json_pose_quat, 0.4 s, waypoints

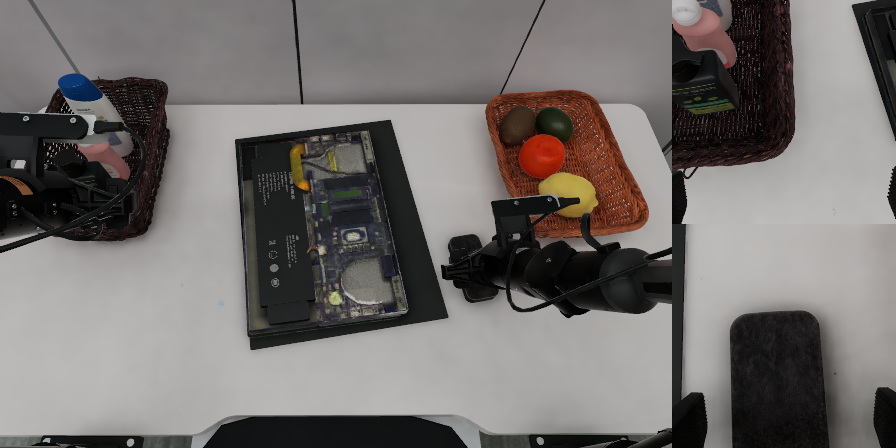R 297 -225 40, 50 7 -86, 14 -99 0, 82. L 300 303 211, 57 -1 -82, -2 -100 0, 100. Camera -3 2 688, 49 0 -87, 0 -100 0
{"right": {"position": [0.297, -0.225, 0.040], "rotation": [0.020, -0.963, -0.069, -0.261], "gripper": 0.082}, "left": {"position": [0.300, 0.303, 0.211], "rotation": [0.005, 0.954, -0.009, 0.298], "gripper": 0.100}}

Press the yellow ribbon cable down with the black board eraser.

{"right": {"position": [0.297, -0.221, 0.020], "rotation": [0.020, -0.967, -0.070, -0.245], "gripper": 0.040}, "left": {"position": [0.300, 0.303, 0.212], "rotation": [0.005, 0.955, -0.009, 0.297]}}
